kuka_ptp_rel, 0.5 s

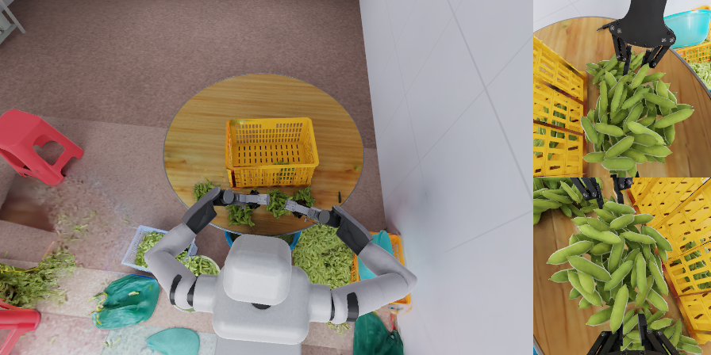R joints 40 59 -62 -108 20 28 25, 462 -109 91, 49 51 -71, 87 -26 41, 17. L joints -33 39 45 -100 8 25 -52, 476 47 98, 37 -57 -74, -91 -4 -42, 17. Camera -107 -1 1309, 51 2 -86, 9 -100 2

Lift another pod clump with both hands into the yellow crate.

R: PTP_REL {A1 2.13, A2 1.93, A3 1.83, A4 -2.78, A5 1.53, A6 1.91, A7 2.11}
R: GRIP(17.6)
L: PTP_REL {A1 -1.42, A2 0.19, A3 -1.84, A4 -3.52, A5 0.11, A6 3.91, A7 -2.52}
L: GRIP(17.6)
